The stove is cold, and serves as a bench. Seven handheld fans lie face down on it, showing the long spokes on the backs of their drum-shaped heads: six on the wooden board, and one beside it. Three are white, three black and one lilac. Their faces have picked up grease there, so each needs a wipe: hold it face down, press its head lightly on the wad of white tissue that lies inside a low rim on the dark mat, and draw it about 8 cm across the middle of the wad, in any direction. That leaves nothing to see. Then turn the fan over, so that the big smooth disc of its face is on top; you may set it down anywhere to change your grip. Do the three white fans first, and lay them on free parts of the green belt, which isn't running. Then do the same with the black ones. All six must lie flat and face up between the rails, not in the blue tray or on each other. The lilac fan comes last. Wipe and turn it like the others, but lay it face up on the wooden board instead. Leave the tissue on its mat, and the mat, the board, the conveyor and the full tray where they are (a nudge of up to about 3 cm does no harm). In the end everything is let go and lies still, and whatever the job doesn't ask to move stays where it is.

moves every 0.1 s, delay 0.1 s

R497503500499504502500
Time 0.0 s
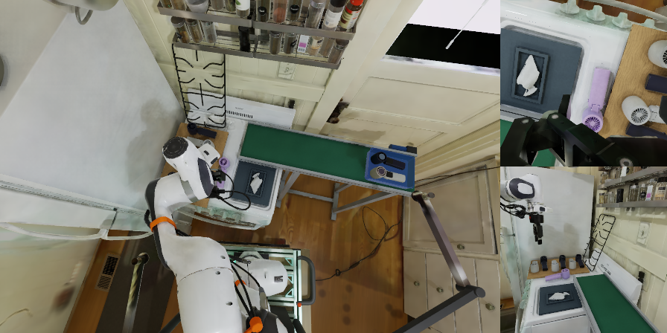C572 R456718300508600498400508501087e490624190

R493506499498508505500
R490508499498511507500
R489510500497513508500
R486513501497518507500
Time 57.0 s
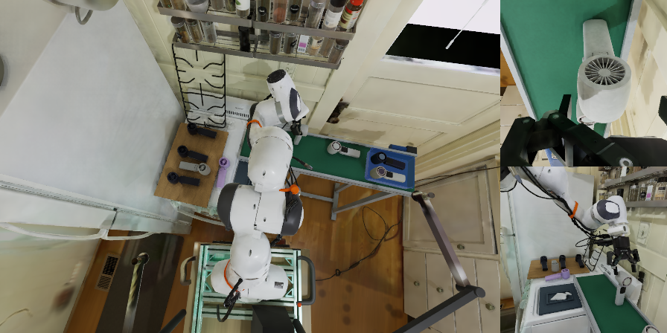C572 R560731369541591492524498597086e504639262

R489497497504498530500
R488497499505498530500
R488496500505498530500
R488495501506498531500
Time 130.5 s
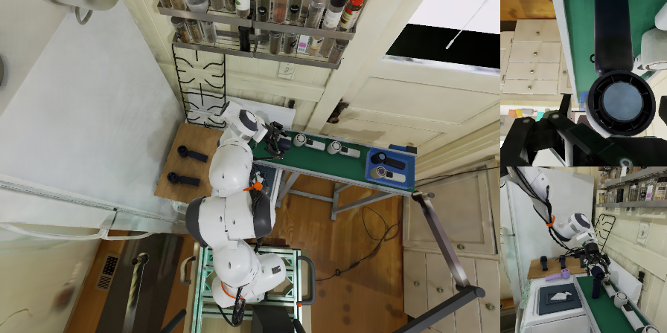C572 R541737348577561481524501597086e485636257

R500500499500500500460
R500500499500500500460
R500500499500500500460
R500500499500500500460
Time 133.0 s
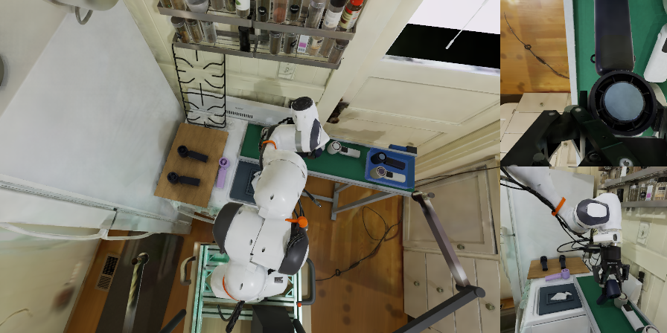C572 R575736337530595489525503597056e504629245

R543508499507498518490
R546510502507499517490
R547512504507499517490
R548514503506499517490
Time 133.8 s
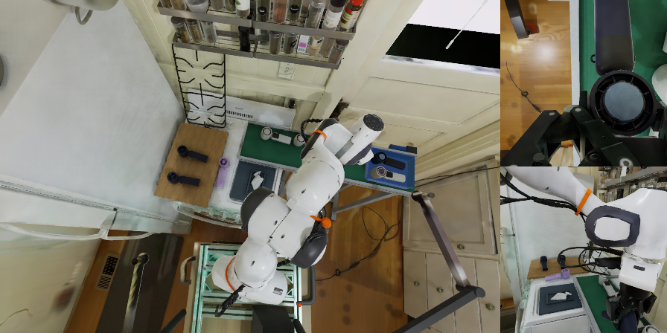C572 R597744329497600499525502597056e518636252

R536519508506499517490
R533525509507499519490
R527527511507499521490
R521521513507499517490
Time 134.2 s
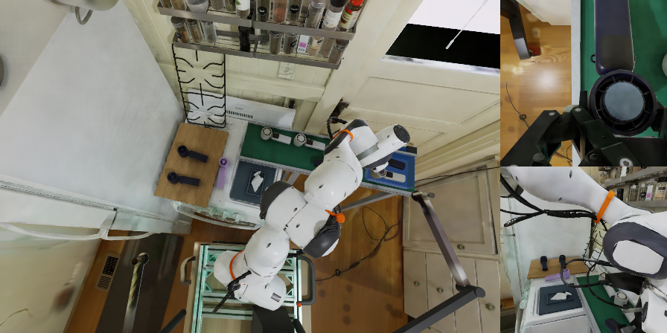C572 R607751327476597503524503597056e531646258

R519522513507499517490
R515521513507500517490
R511519513507500517490
R511513512507500512490
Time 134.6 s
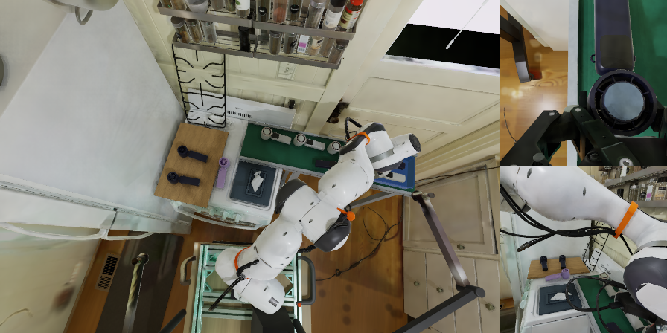C572 R609759327460591506524504597056e541656260

R510511512506500510490
R508508512506500508490
R506506512506500507490
R506505511505501506490
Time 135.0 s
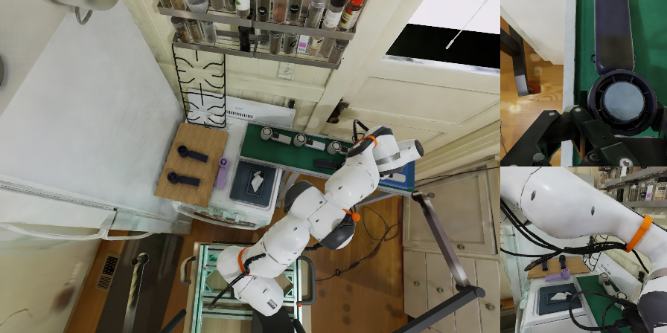C572 R611763327454588507523504597056e546662261

R506505509505501505490
R506505509505501504490
R505506508505501503490
R505506508504501502490
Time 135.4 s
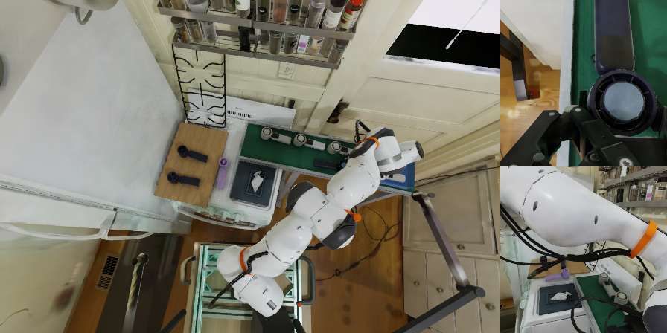C572 R611765328451587508523504597056e549665261

R505505508504501501490
R505504508504501501490
R505504508504501501490
R505504508504501501490
R505504508504501501490
R505504508504501501490
R505504508503501501490
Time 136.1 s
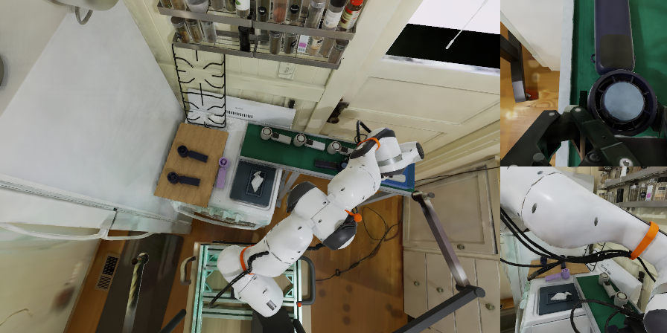C572 R611765328450586509522503597056e549666261

R505504508
R505504508
R505504508
R505504508
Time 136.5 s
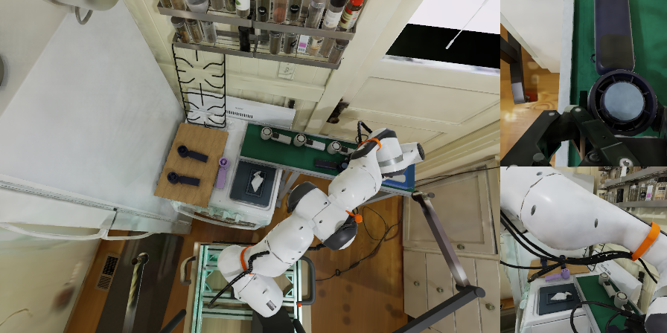C572 R611765328449586509522502597056e550666261

R505504508
R505503508502502499516
R505503508502502499516
R505478508501502496516
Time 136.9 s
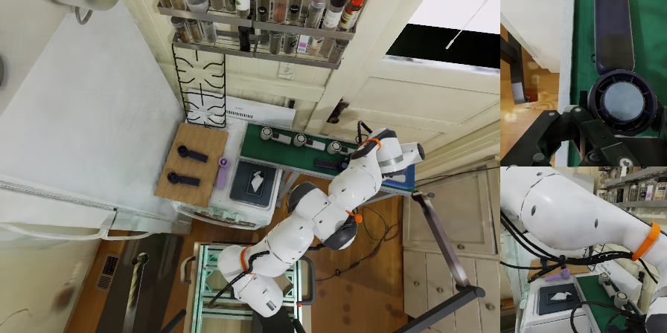C572 R611765328449586510522502597059e550666261

R504454505500501492510
R488439503498501489500
R470433500496502487500
R453449496495502488500
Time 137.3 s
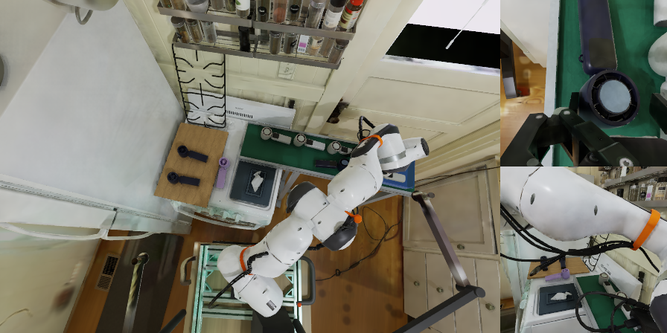C572 R613757333455588512523498597072e547663260

R440469491494501491500
R437487485494501493500
R439498481495502494500
R441500479495502494500
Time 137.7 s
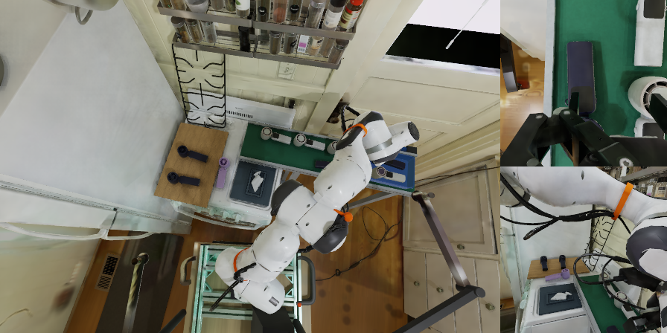C572 R599746338463592510523498597072e535649259

R442499478496502494500
R442496479496502494500
R442494480497502494500
R443493481497502494500
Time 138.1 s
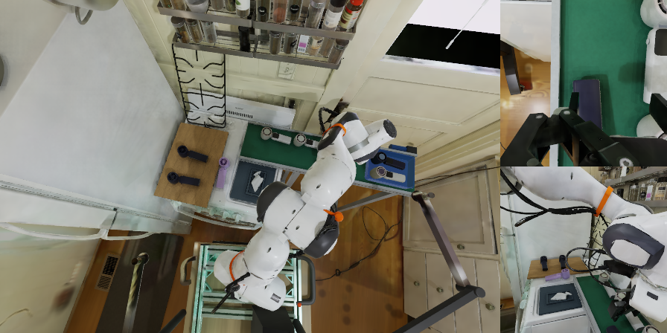C572 R585748339467594509524499597072e525641256

R443493482497502494500
R442494482497501494500
R443495483497501494500
R444496483497501493500
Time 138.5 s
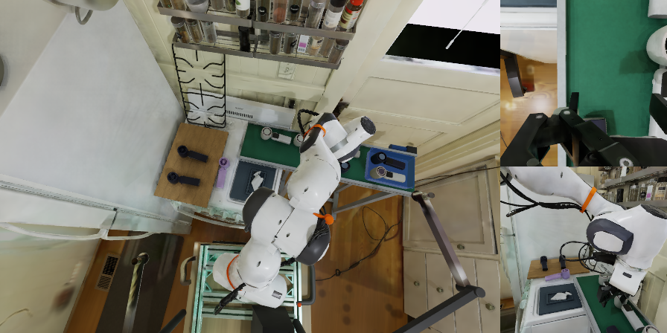C572 R570748340472596507524500597072e517635252

R445496483497501493500
R446496483498501493500
R446495483498501494496
R447496483498502494500
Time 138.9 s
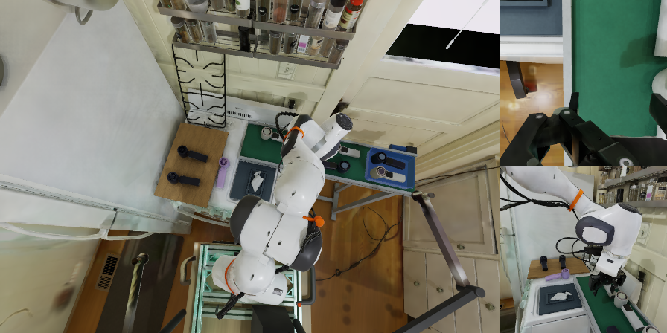C572 R554748342477597506525500597071e511631247

R448496483498502494500
R449496484498501493500
R449496484498501493500
R450497485498501493500
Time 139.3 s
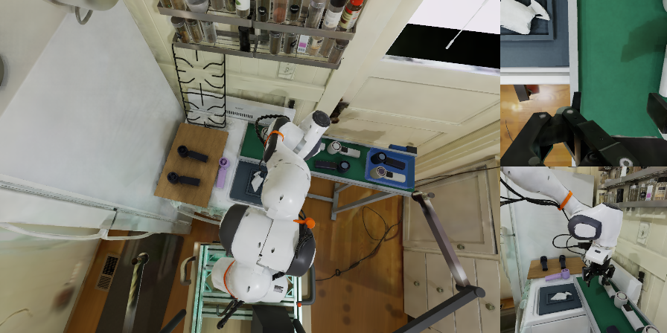C572 R539748343481598504526501597067e506628244

R451497485498501494500
R452497485498501494500
R453497485499501493500
R454497486499501493500
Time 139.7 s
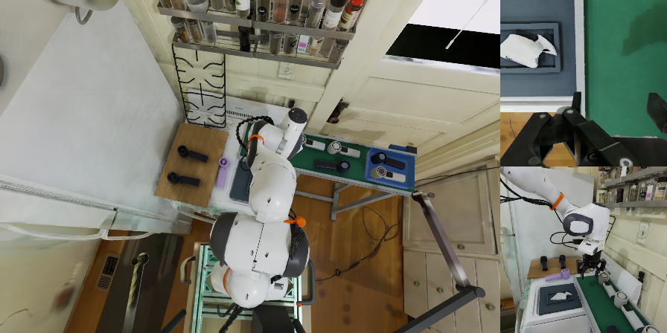C572 R524748345486599503526501596067e502627241

R453497486499501493500
R454498486499501493500
R455498486499501493500
R456498487499501493500
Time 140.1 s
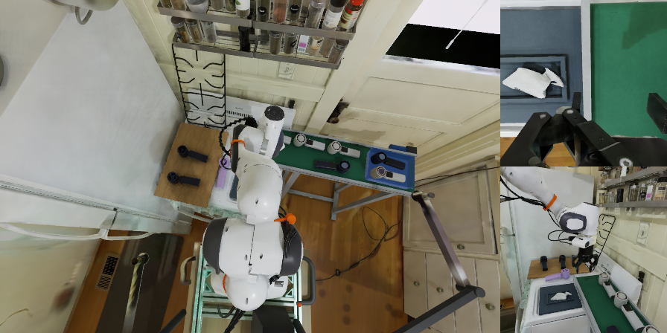C572 R508748346491600502527501596067e498626240

R458498487499501493500
R458498488499501493500
R459498490499501493500
R459497491499501493500
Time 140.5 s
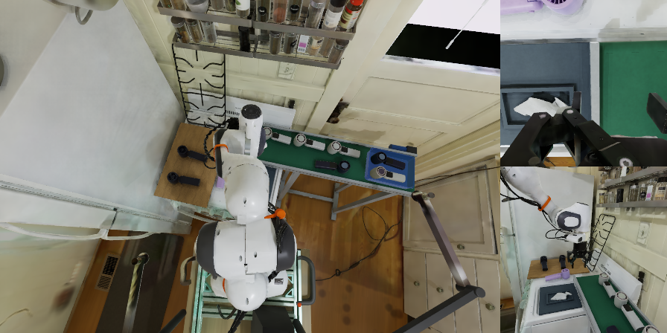C572 R493748346496600500528501596067e495626240

R459497493498501493500
R460498495498501493500
R461500496497501493500
R461501497497501493495
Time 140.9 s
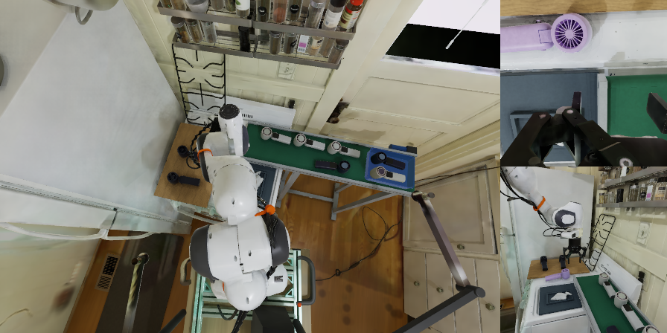C572 R476747347500600501528499596067e491627241

R461502498496501492495
R461502498496500492500
R461502499496500492500
R461502500497501492500
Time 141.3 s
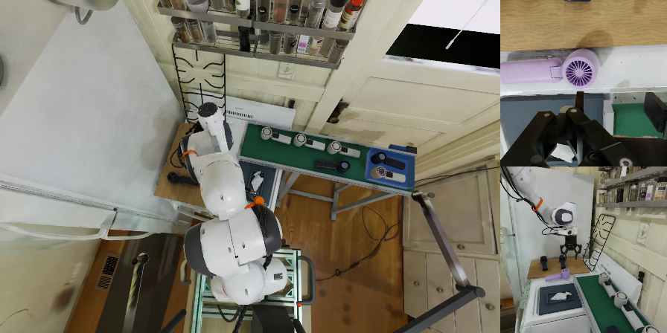C572 R463748348504600499529500596062e488628244

R462501500497501492500
R462502501497501491500
R462503501497501491500
R462505502497501491500
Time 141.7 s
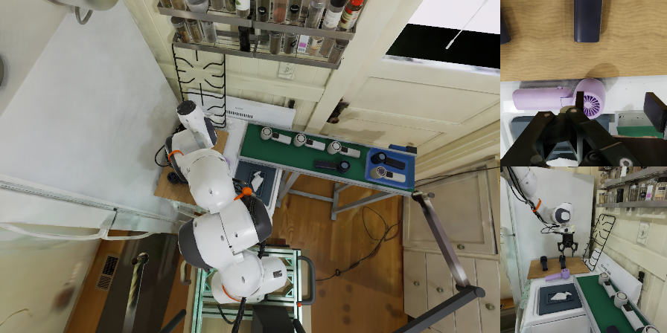C572 R449748349508600497529500596062e483631249

R462509503497501491500
R464513504497501491500
R467514504498501491500
R478512503498500492500
